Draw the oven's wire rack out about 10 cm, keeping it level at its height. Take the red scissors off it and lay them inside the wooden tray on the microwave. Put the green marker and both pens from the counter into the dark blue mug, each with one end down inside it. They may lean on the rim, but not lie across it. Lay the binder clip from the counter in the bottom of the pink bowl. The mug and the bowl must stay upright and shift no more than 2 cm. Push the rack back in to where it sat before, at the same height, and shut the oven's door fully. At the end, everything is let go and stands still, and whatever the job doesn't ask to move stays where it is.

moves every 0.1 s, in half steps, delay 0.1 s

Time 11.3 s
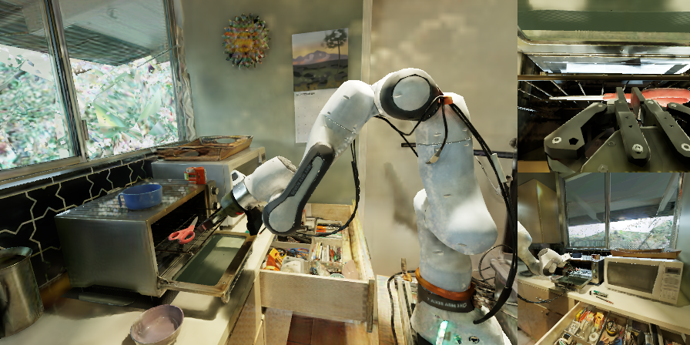C513 R441588449424563518477500403015e578495416

R458446496485516451508
R482452481482534454507
R505456472483548459500
R516466467490560467500
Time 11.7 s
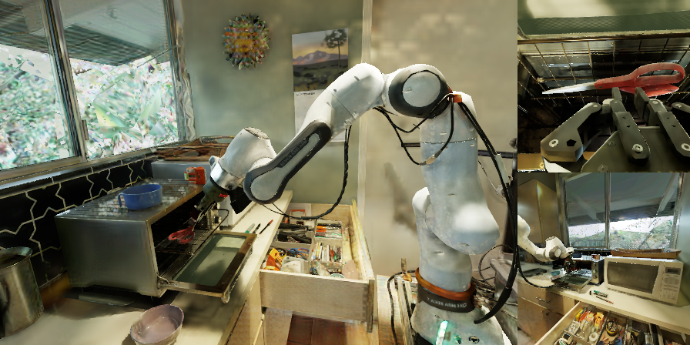C513 R439581444447583519463497407023e581494414

R520472468493566471500
R513478479505572489500
R505482489514576501500
R497488497524578510500
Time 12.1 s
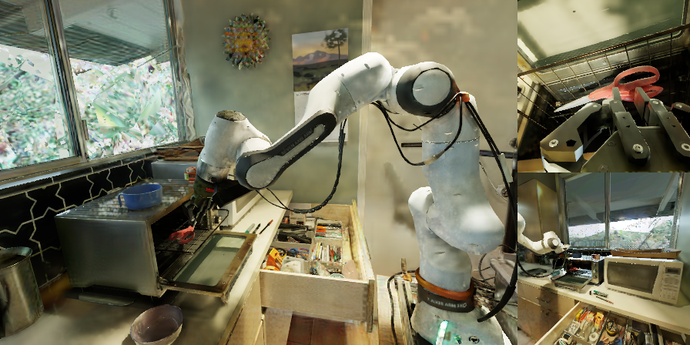C513 R442579437462587531438501421024e581494411

R490494498527578515500
R482494498529578517500
R474494496528576519500
R470492495528574519500
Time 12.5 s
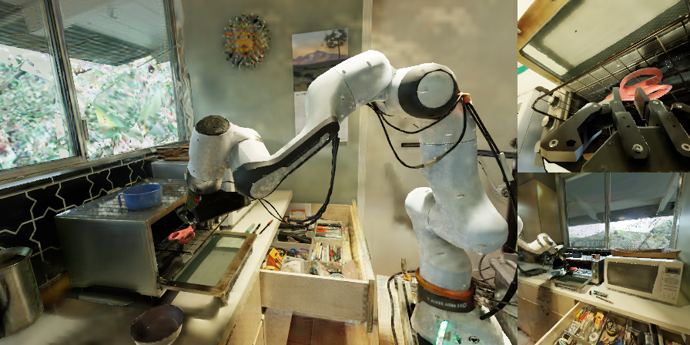C513 R444580434475581552414506450024e576496407

R468490496530570520500
R466490498529564517500
R466488498527556517500
R467488502525546514500
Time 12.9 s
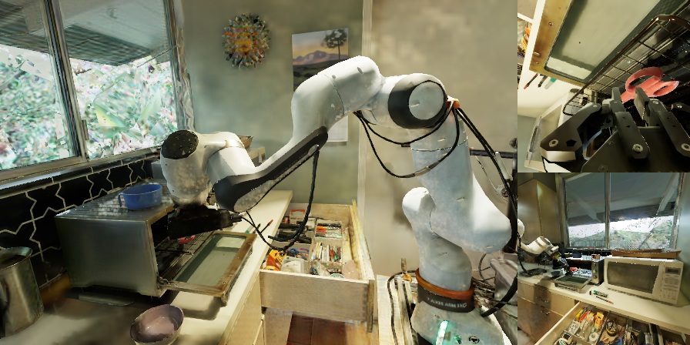C513 R444581431490575566402505479024e567501402

R468486506523538514500
R471484509519528513500
R474482512516522512500
R478480515514514510500
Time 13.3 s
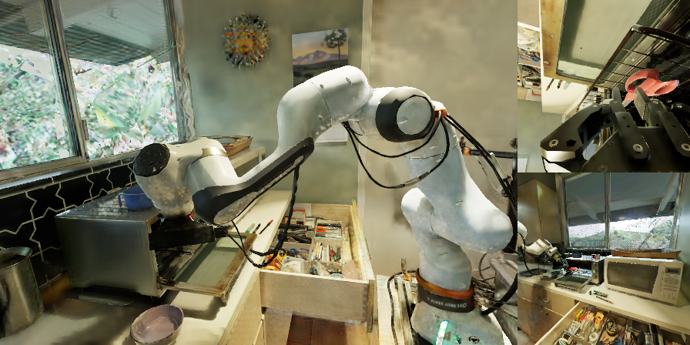C513 R442582429498571571400503495024e560506399

R480478516512510509500
R482480514513508507500
R485480513511506507500
R487484509509504506500
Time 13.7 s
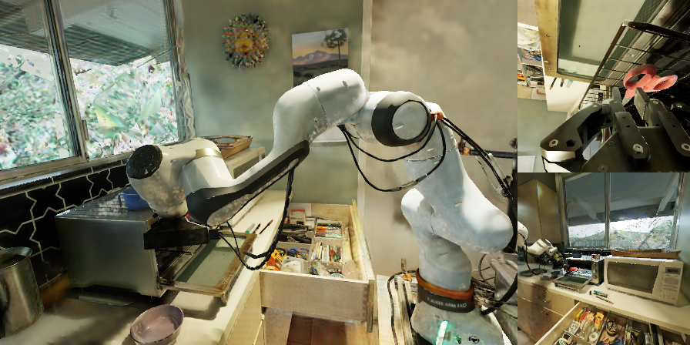C513 R441580431499569573400501498024e558508398

R490492506507502504500
R495496505
hold
hold
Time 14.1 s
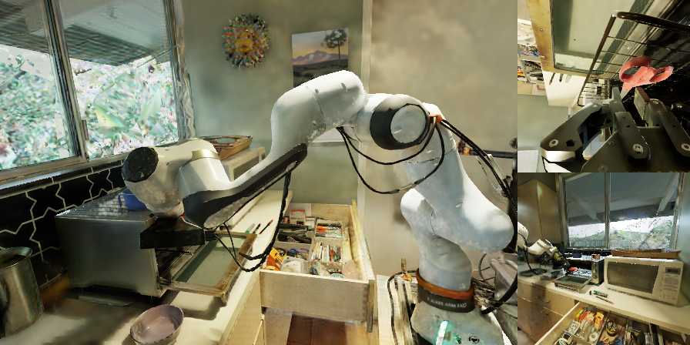C513 R440579431499567575400500499024e557508398

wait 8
R502516515498496500500
R503532530
R504542536498494500500
R499548537498492501500
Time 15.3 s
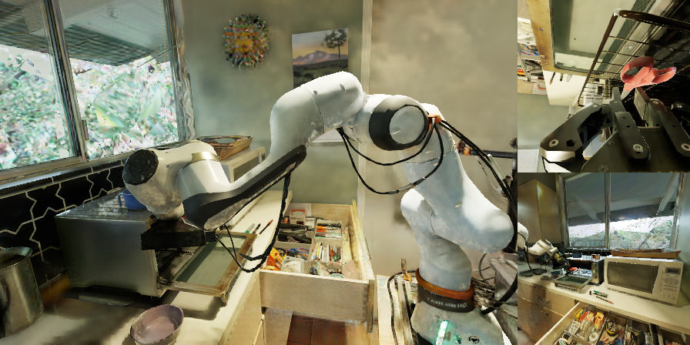C513 R440581434500566575400501499024e557509398

R497546528498492501500
R497542520497494503500
R497538512497494503500
R496536509497496503500
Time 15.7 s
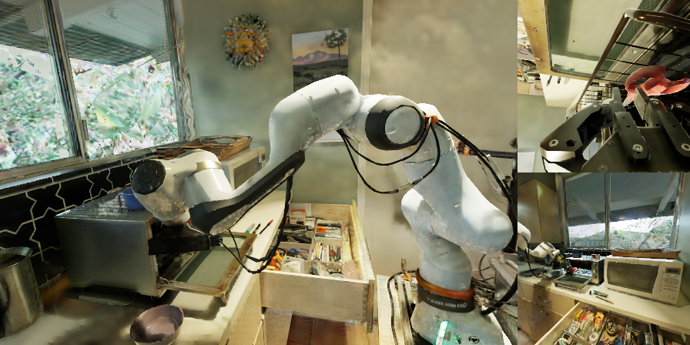C513 R441587438499566575400502497024e556509399

R495528505499496504500
R493520504499496506500
R491516502499496506500
R491512502497498505500
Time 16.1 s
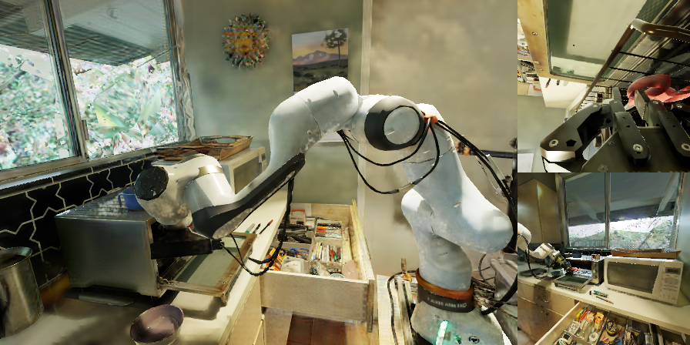C513 R441589438498566575400502496024e556509400

R494512501497498503476
R494512501497498503476
R496510501497498503479
R498508501498498501489
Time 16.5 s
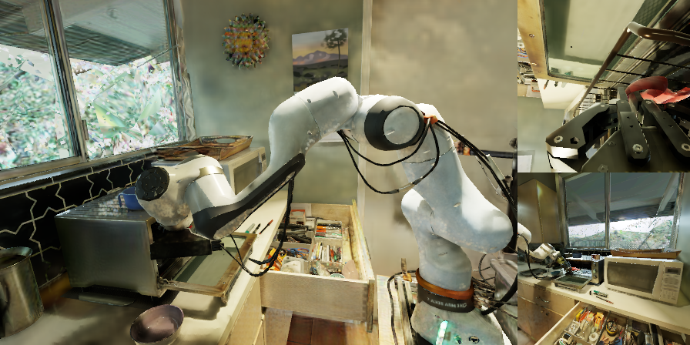C513 R440589438497566575400500496005e556509400

R500506500498498501495
R502506500498500501495
R502506499498500500495
R504506499
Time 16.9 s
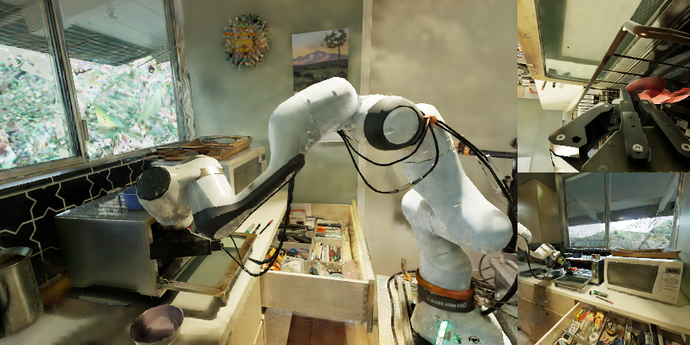C513 R439589439496567574400500495005e556509400

R504506499
R504506499
R504506499
R504506499
R504506499
R504506499
R504506499
R504506499
R504506499
R504506499
R504506499
R504506499
R504506499
R504506499
R504506499
R504506499
R520484495
R535464490
R560436484
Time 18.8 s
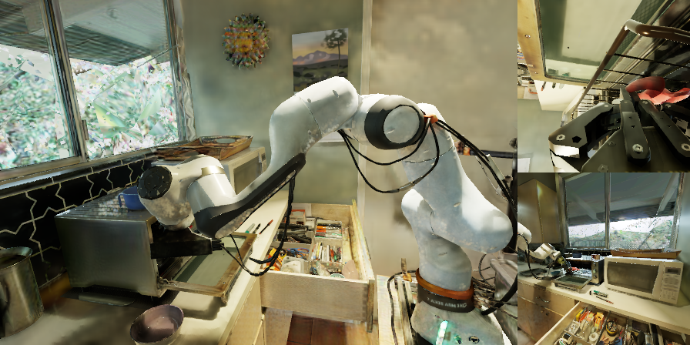C513 R441589439496567574400500495005e558507400

R578408478
R602366478
R622336482
R617316518504488501495
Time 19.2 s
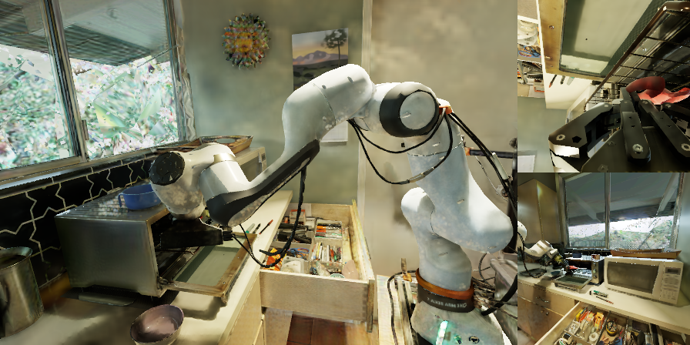C513 R450578437496568573400499496005e569500402

R604310556506474499495
R582316601508464500495
R561328628508458500495
R541346650508454502495
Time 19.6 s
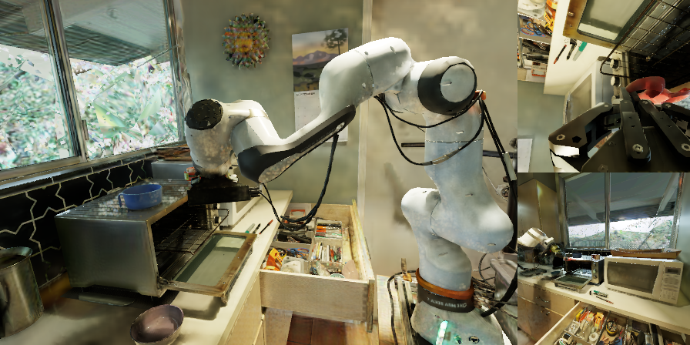C513 R462551449483567573402498479005e591491409

R529358659508452500495
R514378668510456500495
R505390672510462500495
R491412679510468500495
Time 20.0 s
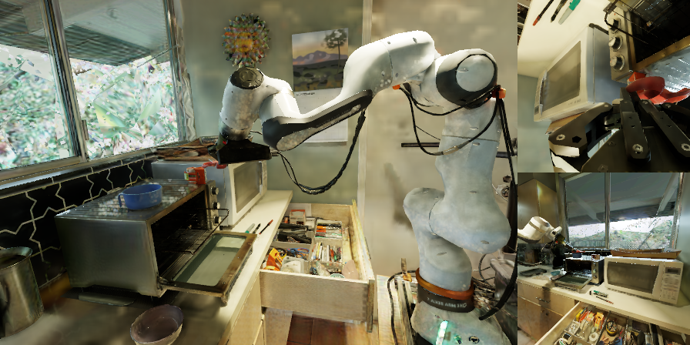C513 R465536475467565568409496459005e603489415

R481426685511470498495
R470438688511472498495
R459440692509474498495
R449442698511476498495
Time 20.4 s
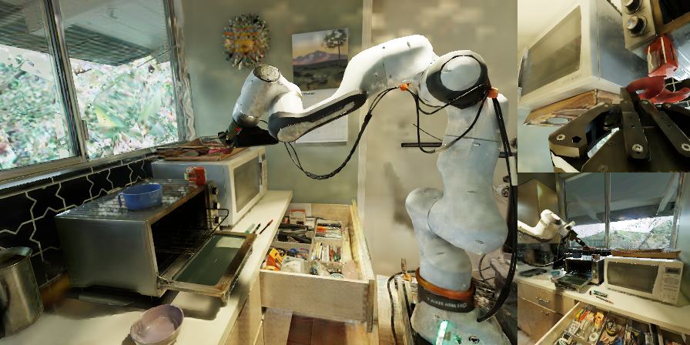C513 R465532499457564564415495448005e603490418

R443442700513476499495
R436440703515476498495
R433440704517476498495
R424446693519478497495
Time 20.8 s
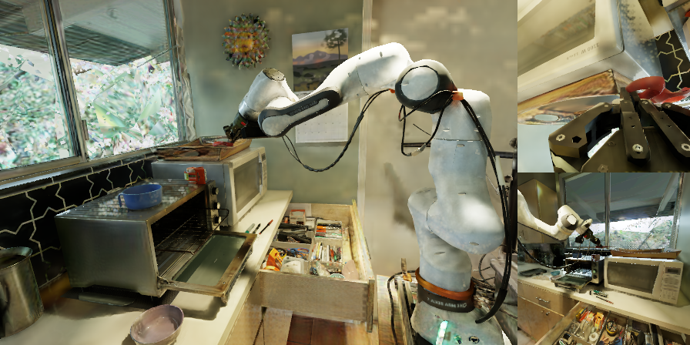C513 R463529528449564557422493438005e590493423

R412456682519478497495
R392478655516482496495
R375496632512486495495
R369514604508490494495
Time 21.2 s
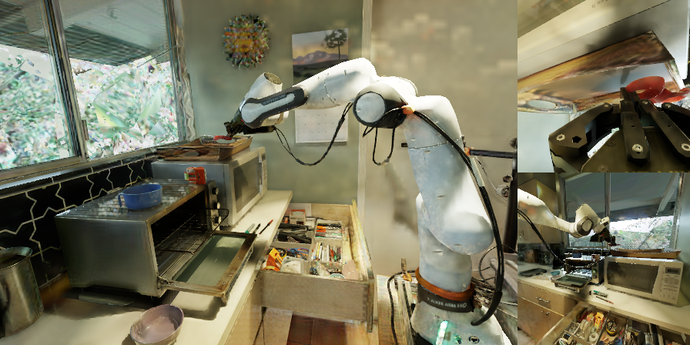C513 R457528553445561558425496434005e572502431

R370520584508490494495
R387528559502490492495
R406532539498490489495
R427532521495490488495
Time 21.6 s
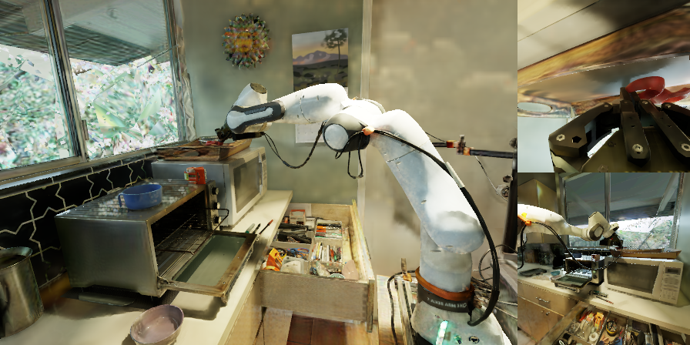C513 R445537566448563557425498434005e559518444

R440528508493490488495
R451518498494490490495
R457510491497490495495
R462506487499492498495
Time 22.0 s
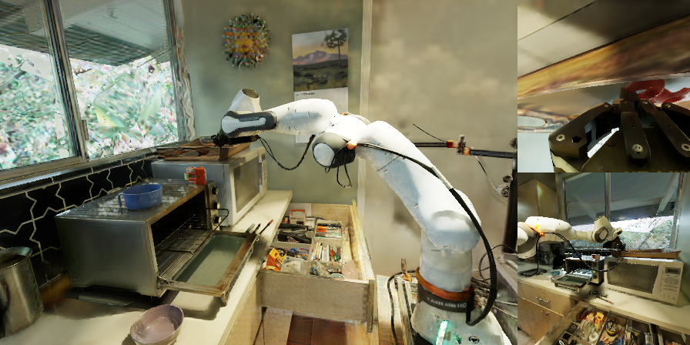C513 R442542569450567555426499433005e555526449

R465504481499492498495
R468498480499492498495
R470490478500492500495
R472486479500492500495
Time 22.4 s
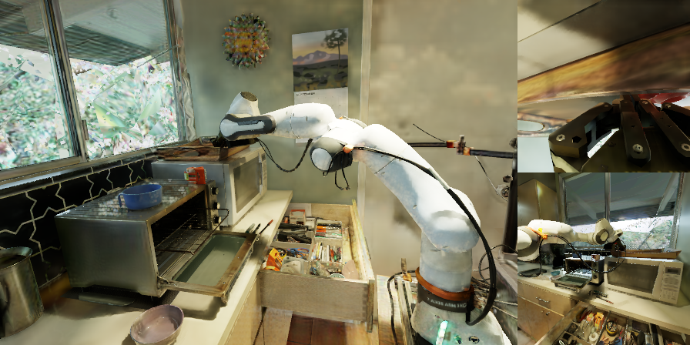C513 R441545569450567555426500433005e554528450

R475484477500492500495
R475484477500492500495
R475484477500492500495
R476484480500492500495
R483486486500494498495
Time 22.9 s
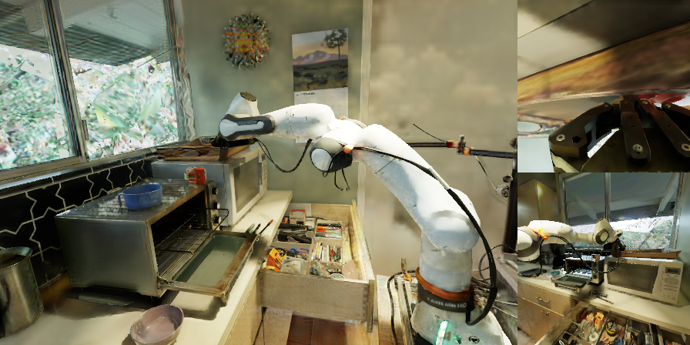C513 R439544568449567554427499432005e553529451

R490488491
R496492499
R500498502
R503500505
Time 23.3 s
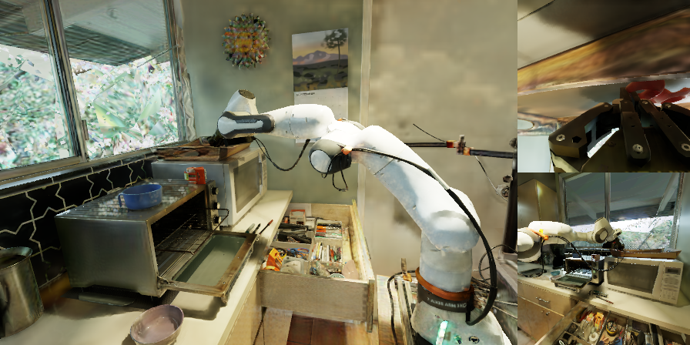C513 R437543566448567553428500430005e553530451

R503502505
R503502503
hold
hold
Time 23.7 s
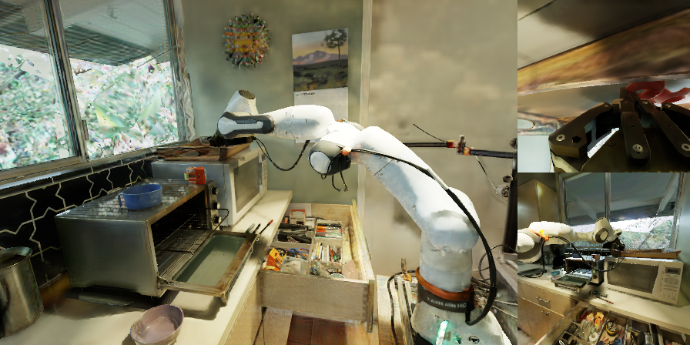C513 R437543567448567553428500430005e553530451

hold
R500498498500500500514
R500498498500500500511
R500498498500500500510
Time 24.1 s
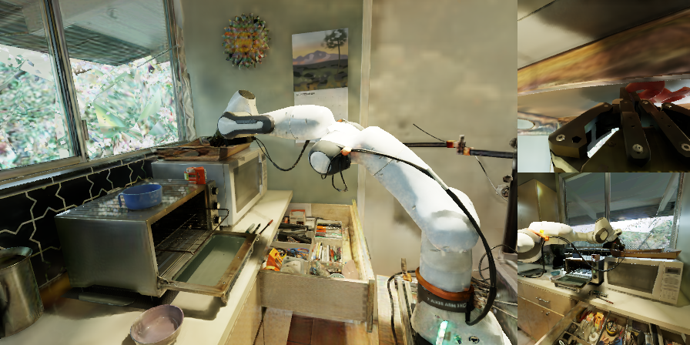C513 R437543567448567553428500430015e553530451

hold
hold
hold
hold
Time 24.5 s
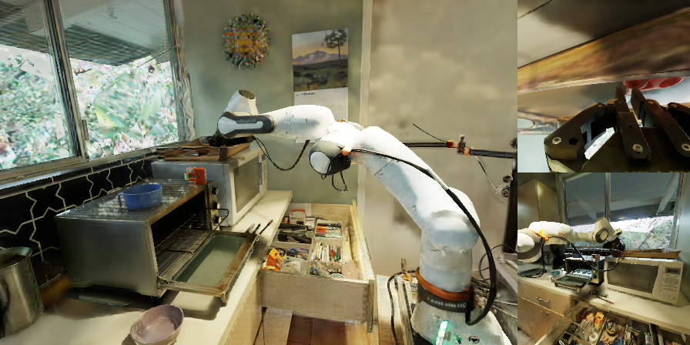C513 R437542567448567553428500430015e553529451

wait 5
R508478494503500505500
R511452488508500508500
R525430473510500511500
R540420456510500511500
R569422422506500508500
R596428394
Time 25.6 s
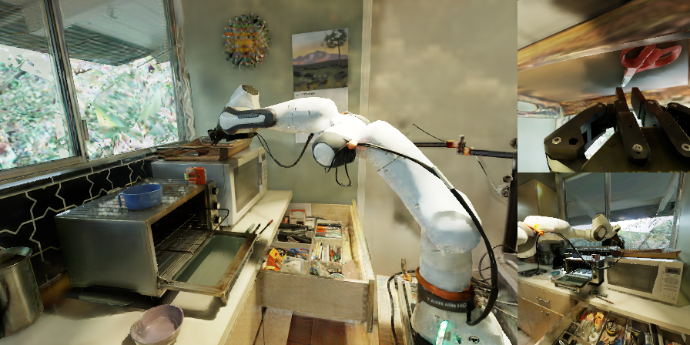C513 R440531564445560557428499431015e558520444

R605456351499492496484
R608492319492484492484
R598552293485478486487
R586602284481474483500
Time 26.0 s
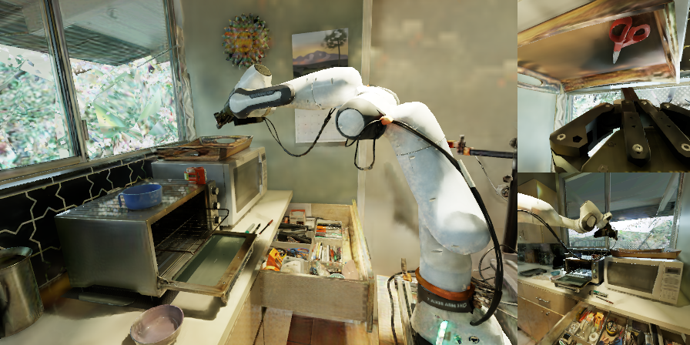C513 R453515542441560555432501426000e575501429

R575626279484470482500
R563612279487468485500
R555574277492468490500
R552546280493468494500
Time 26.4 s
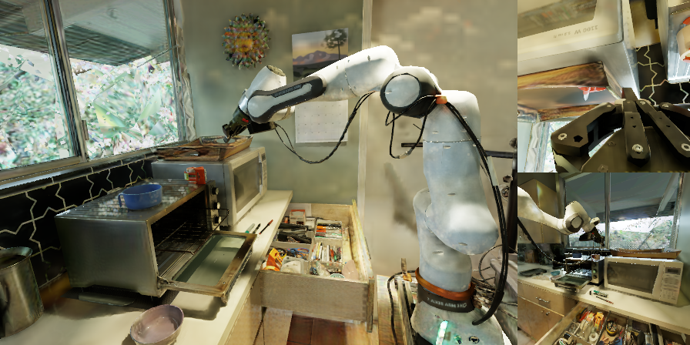C513 R460532517442570542443501418000e592492421

R549540285495468497500
R546546295495468495500
R539566308498470493500
R532584320498472493500
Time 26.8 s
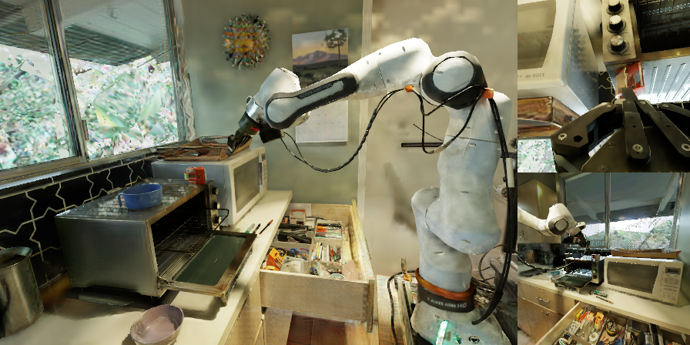C513 R465540487439574528457499410000e608489416

R519604338499478494500
R509616356501482494500
R496630375503486495500
R484640389503486497500
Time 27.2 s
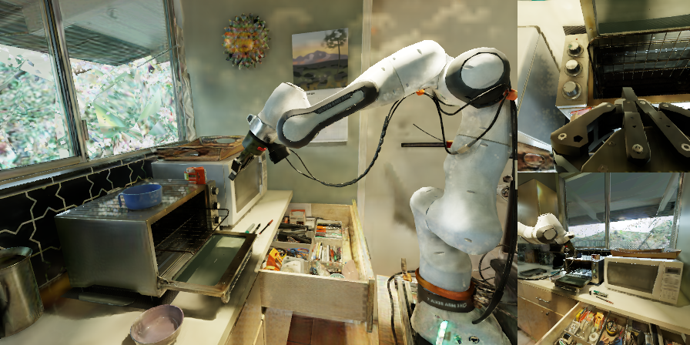C513 R468560463442579518468498405000e613489414

R476638406503488497500
R467636416503490497500
R461620431502492499500
R455604440502492499500
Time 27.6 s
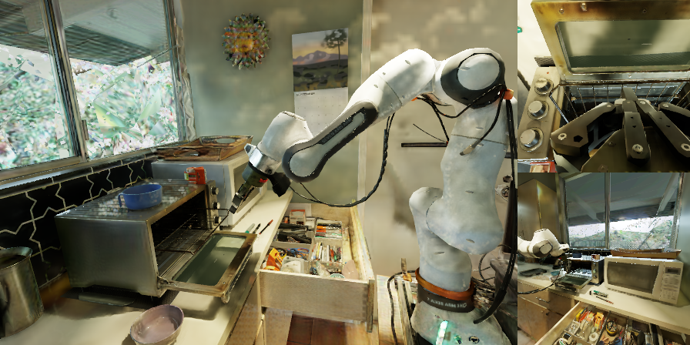C513 R468582449445583514474499403000e607489414

R441576463501494502500
R429554480
R425528494502500507500
R422512506502498507500
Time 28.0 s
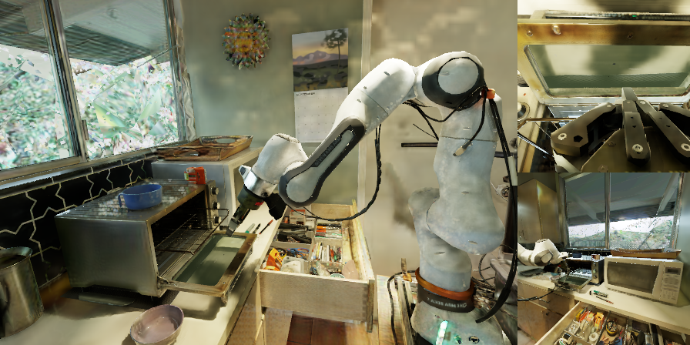C513 R463595444447584512476499403000e596490414

R425498511502498507500
R427492511504498507500
R425488511504498507500
R425488511505498505500
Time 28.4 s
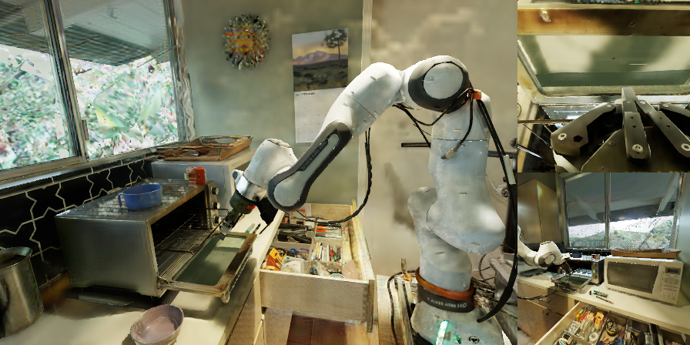C513 R458596445446584512476499403000e590491414

R421490512505498505500
R419492511503498505500
R417492512
R415492510
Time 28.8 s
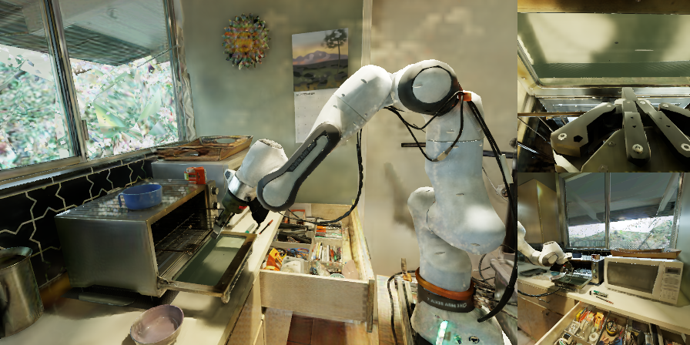C513 R451596448445583513475499403000e584493414

R413490510
R414490508
R414490508
R415490510
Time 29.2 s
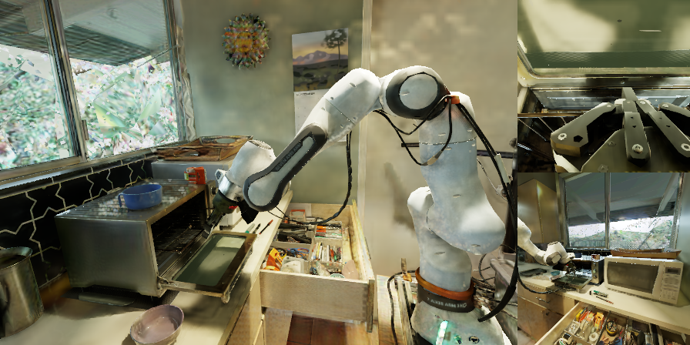C513 R443596449446583513475499403000e577495414

R417490512
R414488514
R417484512
R423484510
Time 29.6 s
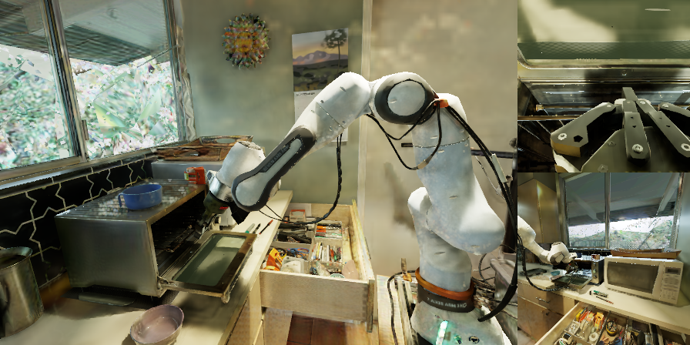C513 R437597451446583513475499403000e573498414

R439486506
R452488503
R463488499
R470488497
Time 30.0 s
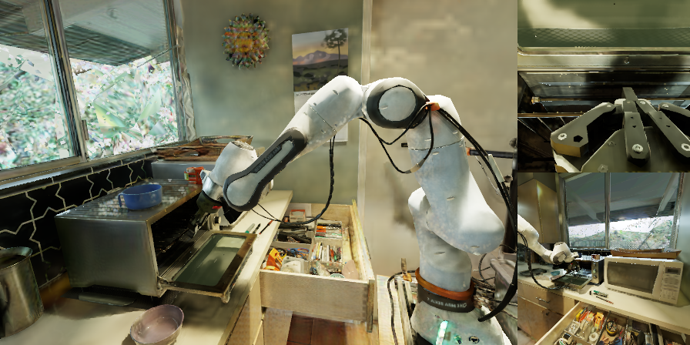C513 R433596452445583514475500403000e569499414

R472490497
R474490496
R478492499
R482494500
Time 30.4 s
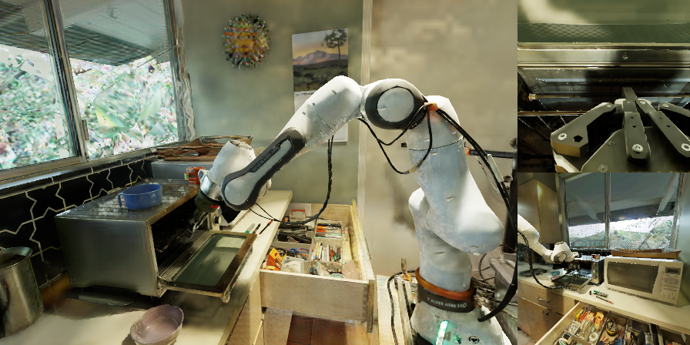C513 R431595451445582513476499403000e568500415

R487496501
R496498501
hold
R504502499
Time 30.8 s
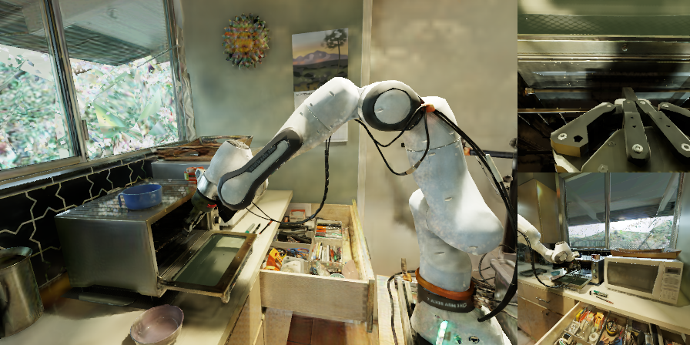C513 R429595452444582513476499403000e567501415

R504502499
R504502499
R504502499
R504502499
R504502499
R504502499
R504502499
R533502492
R559502486
R608504473500500498500
R645498462501500496500
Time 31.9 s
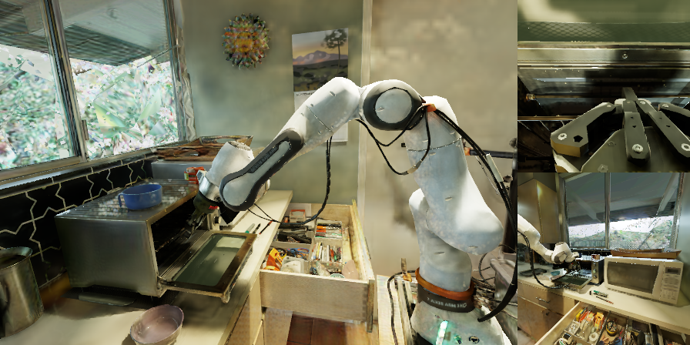C513 R433597451446583512476499403000e571499415

R679496451499500496500
R701494446499502496500
R710500442497502495500
R712510441497502495500
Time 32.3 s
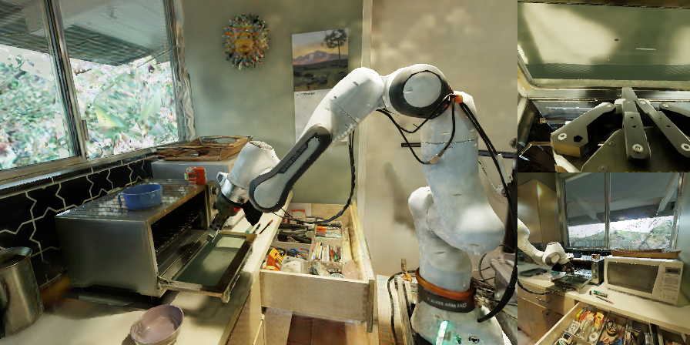C513 R457599445451586513477501403000e586493414

R679542449498502508500
R643570461503502521500
R596592470504502528500
R561604476502502527500
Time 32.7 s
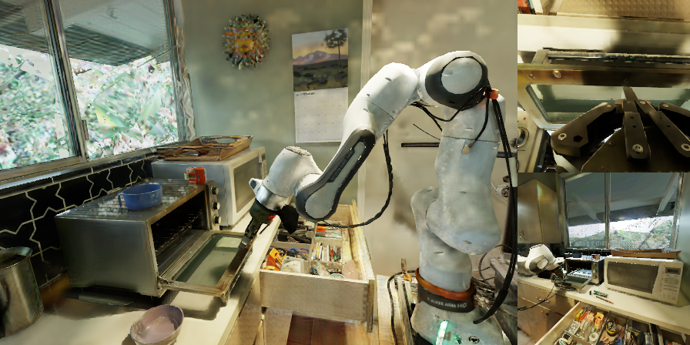C513 R480608440447583514477502403000e597490412

R523596483501502521500e403518511
R496588493498500516500e392526537
R468560503500500510500
R450532510500500508500
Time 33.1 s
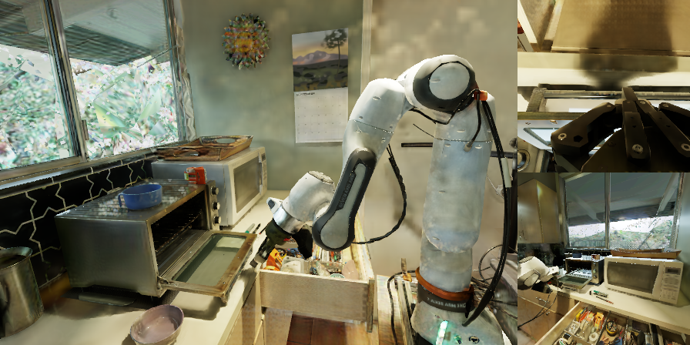C513 R483620438443581514476500403000e590491412

R448490512500500508500
R451458507502498511500
R462426503502498515500
R473406500504498517500
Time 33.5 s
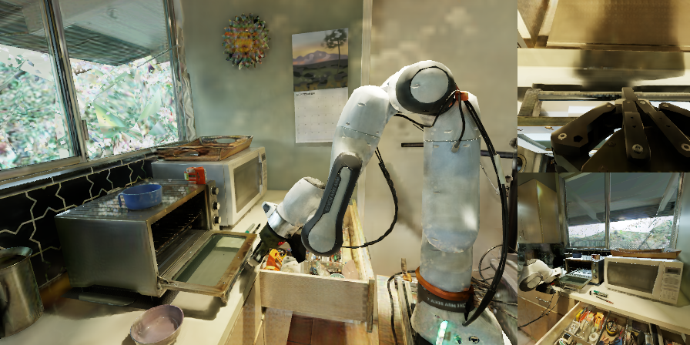C513 R477618440440579514477500403000e586492414

R478390499503500513500
R475374500502502511500
R470368505501504504500
R461366507
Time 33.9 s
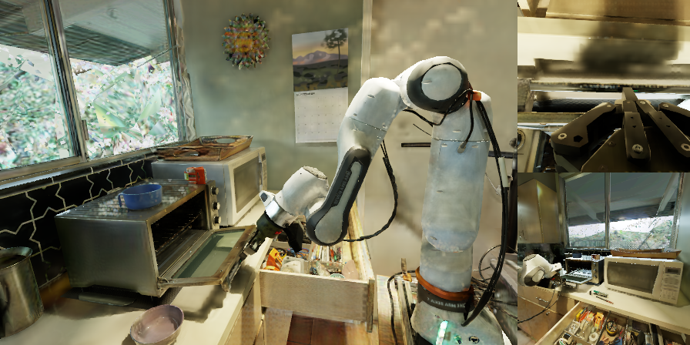C513 R474605441438577515478501402000e595490412

R453370507497504497500
R448380504495502495500e561496527
R439392504494502490500
R433400504495500488500
